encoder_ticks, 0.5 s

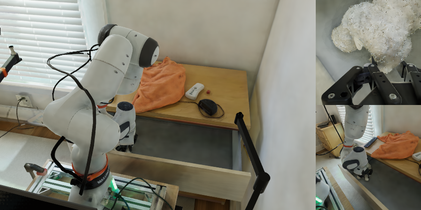R joints -13 54 14 -147 15 205 95, 343 17 -196, 6 7 -100, 91 -41 2, 37. Camera -489 -365 905, 73 19 -65, 26 -97 0
1894,2663,2208,374,2221,4384,3124,37

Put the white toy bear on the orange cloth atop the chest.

1975,2417,2175,272,2296,4149,3128,0
